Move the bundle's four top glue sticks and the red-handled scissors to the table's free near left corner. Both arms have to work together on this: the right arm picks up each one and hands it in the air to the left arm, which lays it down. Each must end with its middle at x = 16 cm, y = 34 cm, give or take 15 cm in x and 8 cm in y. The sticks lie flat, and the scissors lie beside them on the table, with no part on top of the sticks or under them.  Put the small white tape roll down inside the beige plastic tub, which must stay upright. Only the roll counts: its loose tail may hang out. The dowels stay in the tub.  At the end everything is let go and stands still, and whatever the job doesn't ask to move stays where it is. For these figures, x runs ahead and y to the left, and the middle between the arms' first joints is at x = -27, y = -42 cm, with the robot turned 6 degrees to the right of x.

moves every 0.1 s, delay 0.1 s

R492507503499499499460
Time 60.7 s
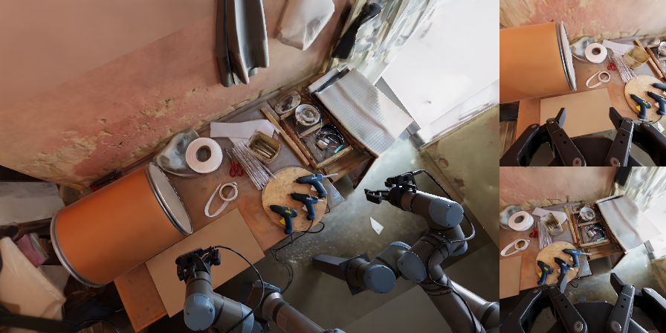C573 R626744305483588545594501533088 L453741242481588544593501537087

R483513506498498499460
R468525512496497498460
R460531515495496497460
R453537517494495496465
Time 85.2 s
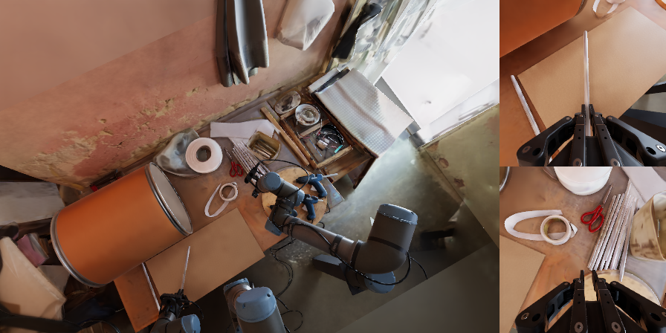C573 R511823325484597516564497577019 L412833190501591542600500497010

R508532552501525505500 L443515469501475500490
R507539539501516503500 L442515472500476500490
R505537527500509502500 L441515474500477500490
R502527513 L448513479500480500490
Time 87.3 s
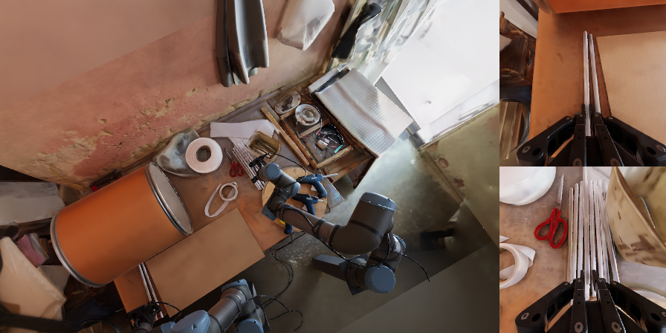C573 R513843342485597521581500558019 L376847177481591538590500543010

R500504500 L498500499500500500509
R500504500 L498501499
R500504500 L500490497
R500503500 L502479495
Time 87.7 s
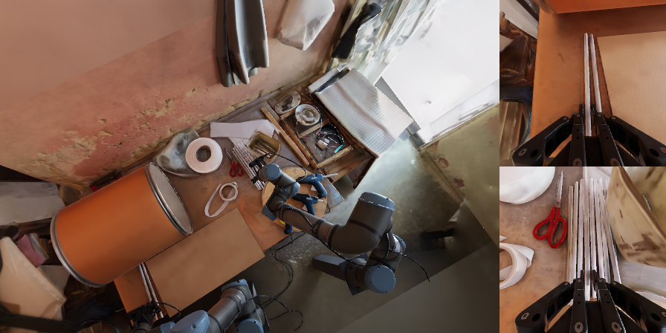C573 R513844342485597521581500558019 L376846177482591538590500543019

R500502500 L513466497500504500500
L522463501500508500500
R500501500500500500481 L534466509500514500500
R500501500500500500481 L539473514500516500500
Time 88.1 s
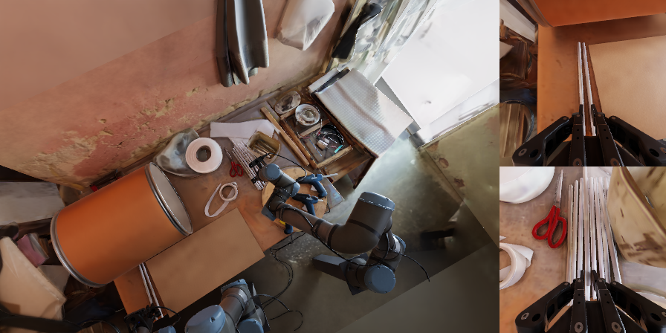C573 R513845342485597521581500558019 L383833177485591540594500535019

R500501500500500500482 L543477518500518500517
R500500500500500500491 L543477517500518500517
R500492499500500500491 L543477518500518500516
R499484499500500500491 L543478518500518500500
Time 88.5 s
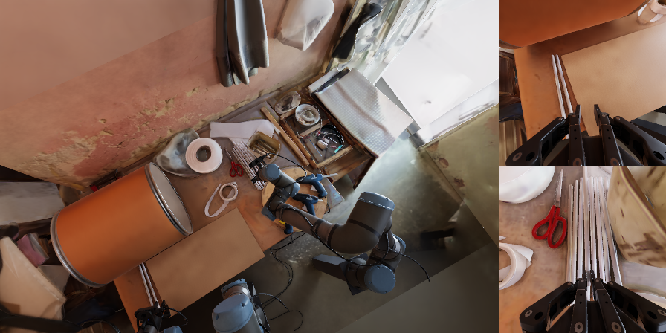C573 R513845342485597521581500558010 L399825183495590542599500513036

R498469496500499500491 L543479520500519500500
R495460494501498501491 L543480521500519500500
R496459478501488501491 L542481524500519500500
R496464465500480501491 L541482525500519500500
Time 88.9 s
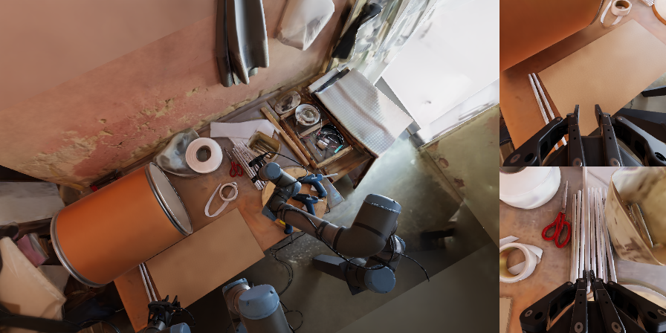C573 R513833339484596521579500561010 L414817191505590542599500489036

R498475451500472500491 L540484528500520500500
R498483448500470500491 L538485529500521500500
R499489444500468500491 L537487532500521501500
R499488445500467501491 L536488533500521501500
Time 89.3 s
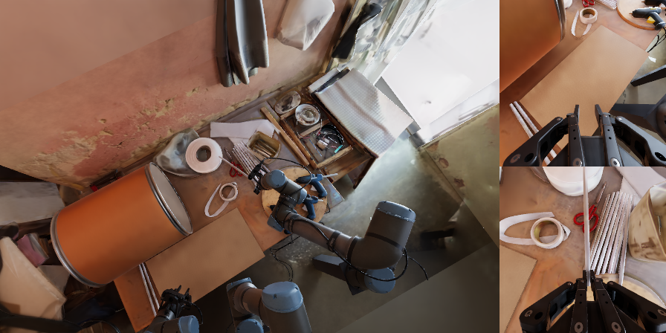C573 R512826318477597512546500589010 L430811203517590539592500460036

R499488445500467501491 L534490536500521500500
R499487445500468501491 L533492537500521500500
R497488444500468500491 L532493539500521500500
R496488442500468500491 L532494539500520500500
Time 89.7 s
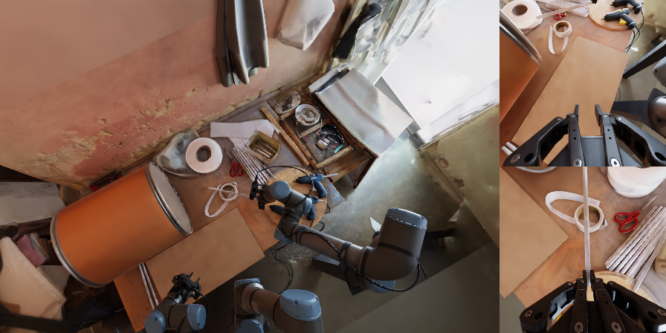C573 R512823300474597503512500599010 L441808216525590534580500440036

R490488440500468500491 L531493540500521500500
R486487438500468501491 L531494539500521500500
R483489443500471501491 L529494536500519500500
R482490448500474500491 L526495533499517500500
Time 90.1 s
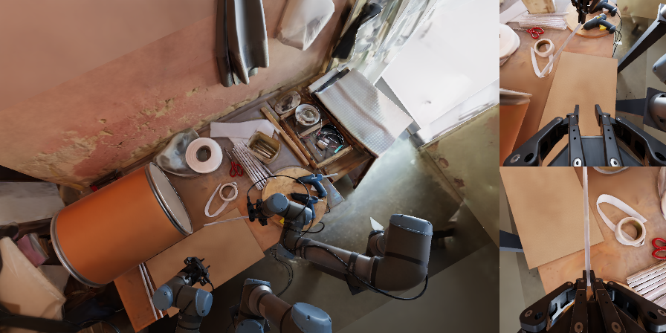C573 R507819276475597492468500595010 L453806231534590526560500420036

R483492458500480500491 L518496523500512500500
R484491465500483500491 L511498514500508500500
R490494477500489501491 L504499505
R492494485500493500491 L502500503
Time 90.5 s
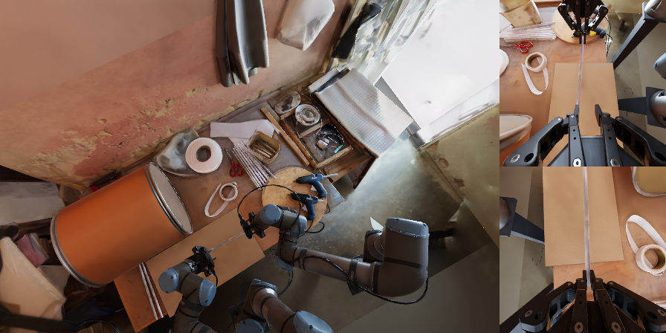C573 R503817265478597487450500587010 L457805236536590522552500414036

R497497493 L500500500
R498497497
hold
hold
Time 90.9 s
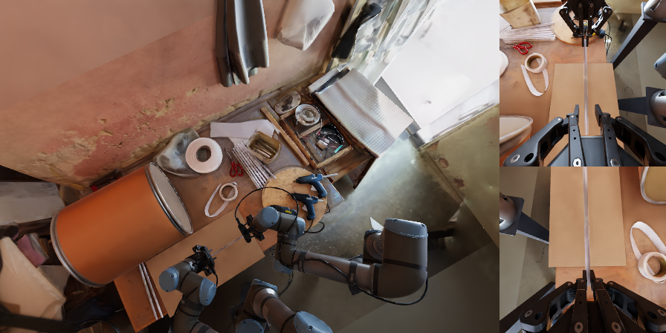C573 R502816264478597487449500586010 L457805236536590522552500414036

hold
L503507502
L506515503
L508521505
L508521505
L508520505
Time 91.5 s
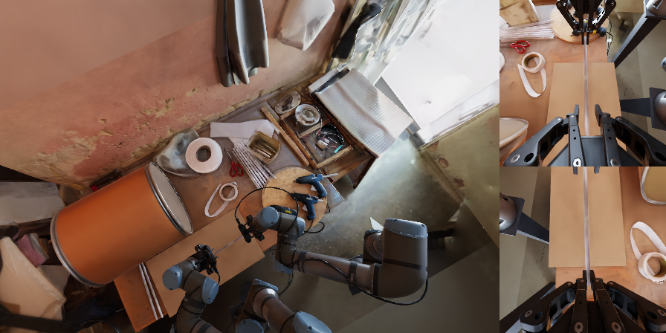C573 R502816264478597487449500586010 L459811238536591522552500414036

L509520505
L507516504
L505511503
L502505501
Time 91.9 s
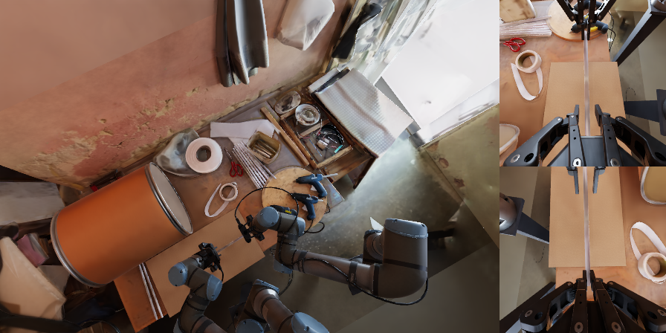C573 R502816264478597487449500586010 L462817239536591522552500414036

L502502501
L501501501500500500464
L501501501500500500464
L500501500500500500464
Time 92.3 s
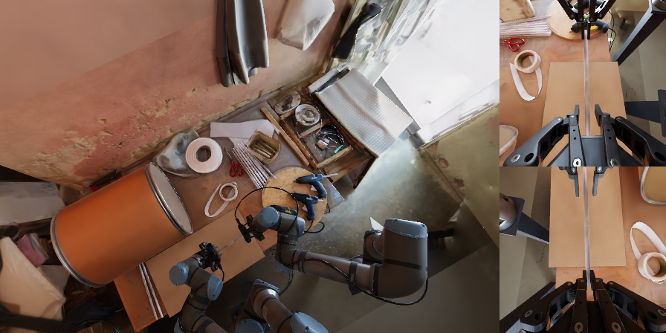C573 R502816264478597487449500586010 L462817239536591522552500414020

L500500500500500500480
L500500500500500500489
L500500500500500500490
L500500500500500500490
hold
R500500500500500500514
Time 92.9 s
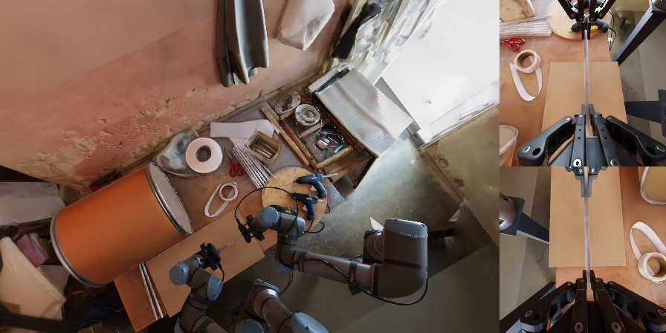C573 R502816264478597487449500586010 L462817239536591522552500414011

R500500500500500500510
R500500500500500500510
hold
R503490502
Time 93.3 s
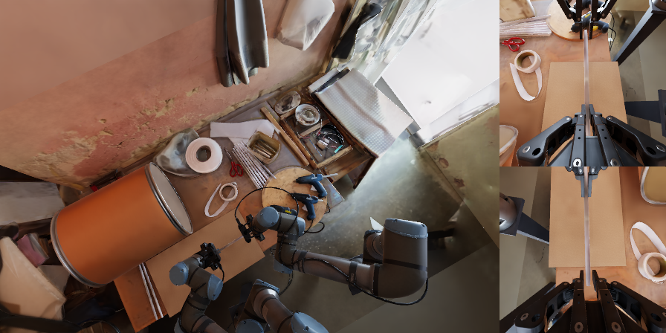C573 R502816264478597487449500586020 L462817239536591522552500414011

R506480504
R512479522500509500500 L493502492500496500490
R516486538500517500500 L486505484500491500490
R520500556500527500500 L474509470500484500490
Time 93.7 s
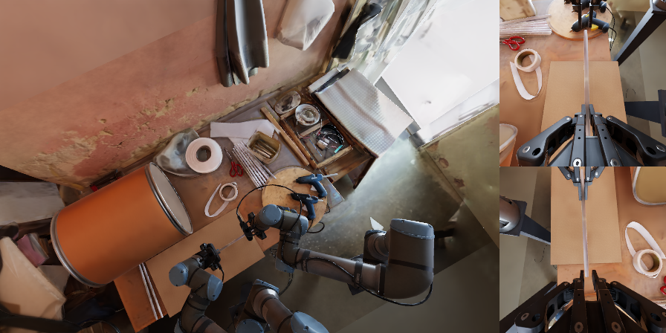C573 R505810270477597489457500590020 L460818237535591524556500417010

R521509561500530500500 L466511462500479500490
R522517566500533500500 L459512453500475500490
R522518566500533500500 L456513450500473500490
R521518566500533500500 L454514448500472500490
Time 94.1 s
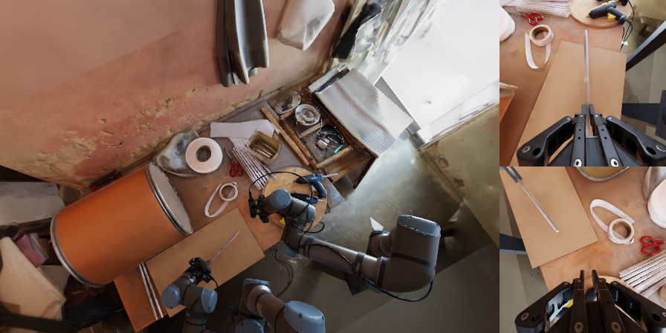C573 R513813293473596499495500600020 L446823221527590533578500437010

R521517565500533500500 L454514448500472500490
R521517566500532500500 L453514450500473500490
R522517566500532500500 L451515452500473500490
R522517566500532499500 L448515455500474500490
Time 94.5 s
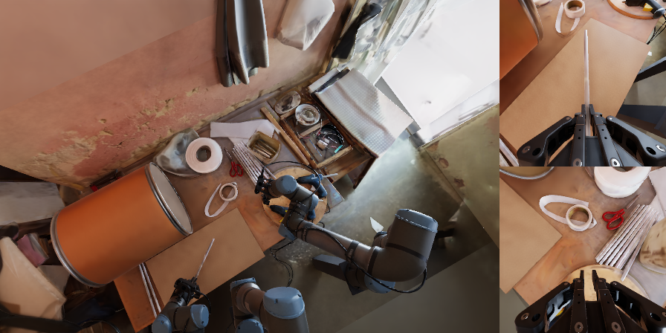C573 R520819317475596510536500593020 L429828203514590540595500468011

R521517565500533499500 L446515457500474500490
R519526562500529500500 L443514461500476500490
R518536557499525500500 L441514463500476500490
R513541541499515500500 L439514466500477501490
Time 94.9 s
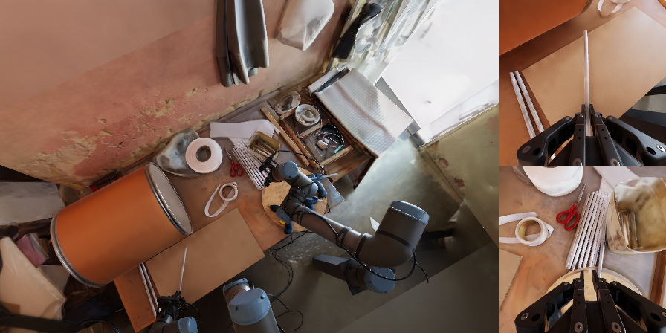C573 R527827340480596518567500574020 L409833188501590543600499499011

R508539528500509500500 L438514467500477501490
R504529513 L436514471500478500490
R503520508 L435514473500479500490
R502509503 L445512479500483500490
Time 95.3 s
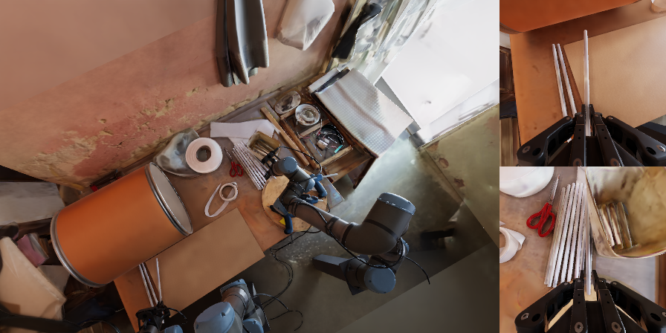C573 R529838347481596520573500568020 L386839176489590541596500527011

R502506501 L455510484500487500490
R501502500 L472506490500492500490
R501502500 L482504494500495500490
R501502500 L493501497
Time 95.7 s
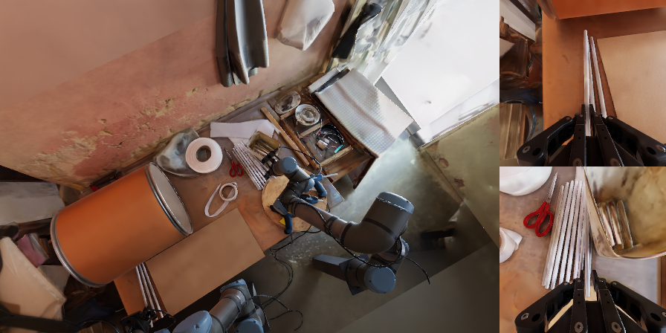C573 R529839348482596520573500568020 L373842172483590539592500539011

R501502500 L496500499
R501502500
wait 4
R500503500 L498503501
R500505500 L497507503
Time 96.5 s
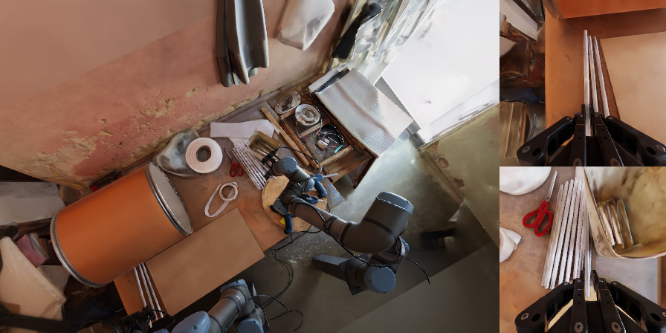C573 R529839348482596519573500568020 L372842172483590539592500540011

R500506500 L497511506
R500506500 L497513507
R500506500 L498510505
R500505500 L499507503
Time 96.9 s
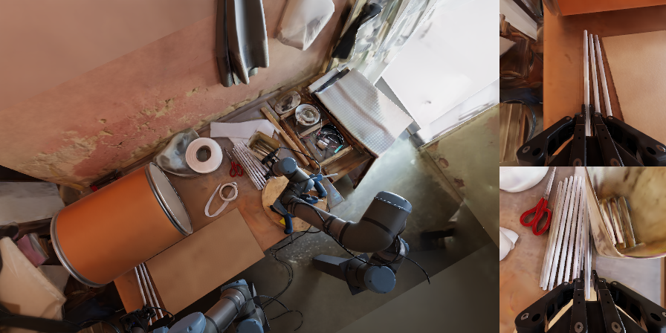C573 R529842347482596519573500568020 L371846174483590539592500540011

R500504500 L500503501
R500503500
R500504500 L500500500500500500514
R500504500 L499500499500500500509
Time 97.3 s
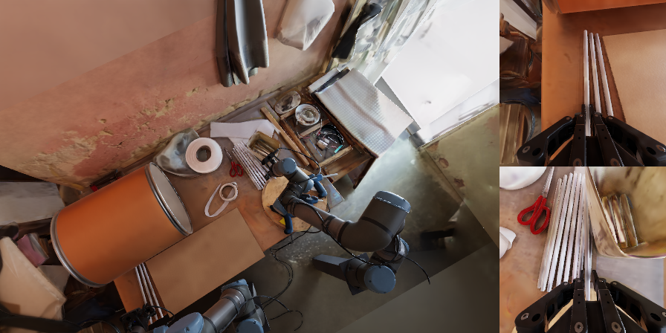C573 R529843347482596519573500568020 L371847174483590539592500540011

R499504500 L498500499500500500508
R499503500 L497500499
R499502500 L500489497
R499502500 L503479495
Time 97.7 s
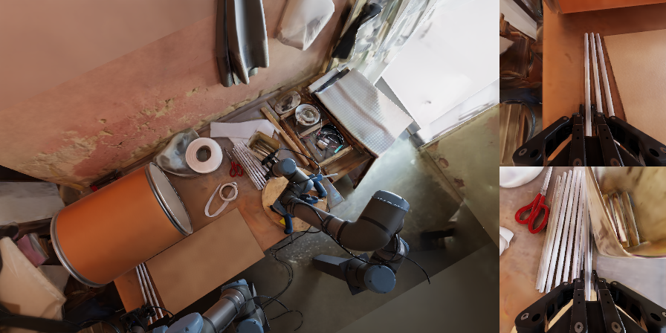C573 R529844347482596519573500568020 L370846174483590539592500540019

L513467497500503500500
L522464501500507500500
R500500500500499500481 L533467509500512500500
R500500500500499500481 L538474514500514500500
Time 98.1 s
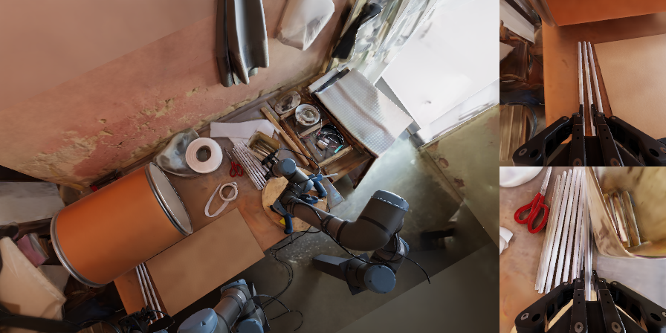C573 R529845347482596519573500568019 L377834174486590540594499533019

R500500500500499500481 L542479517500515500517
R500500500500500500490 L542480518500515501517
R499493499500498500490 L542480518500515501517
R498486498500496500490 L542480518500515500505
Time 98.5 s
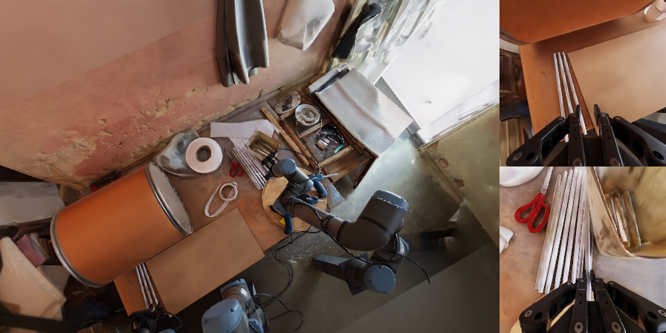C573 R529845347482596519572500569011 L393827181494590542599500514036

R496473497500494500490 L542480518499515500500
R495464497500493500490 L542481519500515500500
R491460483500487500490 L541481521500516500500
R489462470500481500490 L541482522500517500500
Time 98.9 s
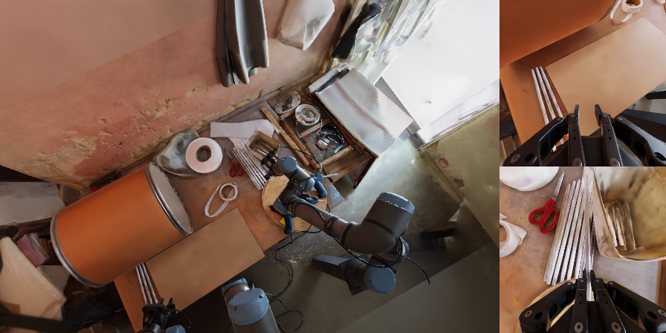C573 R527833344480597516563500578011 L410818189504590543600500492036

R485473452500476500490 L540483524500517500500
R485483444500475500490 L540485525500517501500
R484489438500474500490 L539486528500518500500
R484488439500474501490 L538487530500519500500
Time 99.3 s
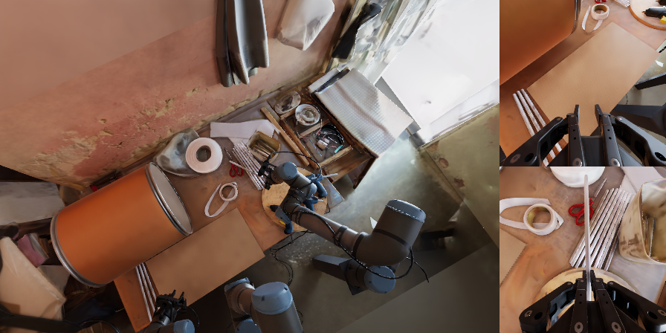C573 R523827326477597510539500592011 L422814197511591541596500473036

R483488439500474501490 L536488532500519500500
R484488439500475500490 L534489532500519501500
R483488439500475500490 L533490534500520500500
R482489440500475500490 L532492536500520500500
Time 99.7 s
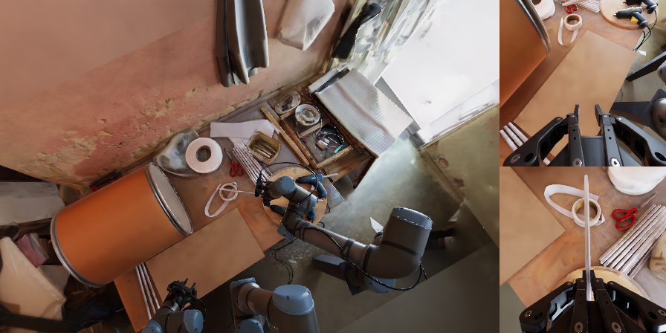C573 R516823301474597501504500600011 L437809211523590536585500447036

R478490440500475501490 L531493538500520500500
R476490441500476500490 L531494538500520500500
R474489442500477500490 L530493538500520500500
R472489444500477500490 L530493538500520500500
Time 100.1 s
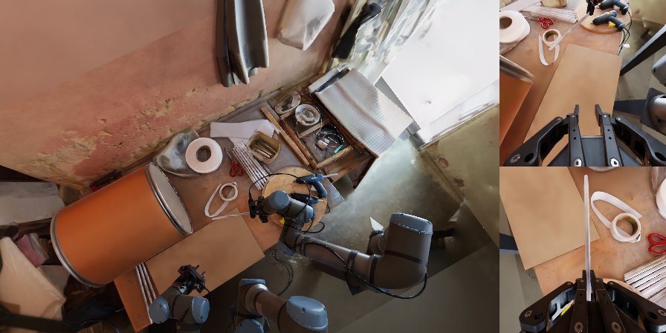C573 R509820282475597494478501597011 L447807223530590530571500430036

R471490450500479501490 L528494535500519500500
R472491455500482501490 L526494533500518500500
R478494464500486500490 L518496522500512500500
R481495470500488500490 L511497514500507500500
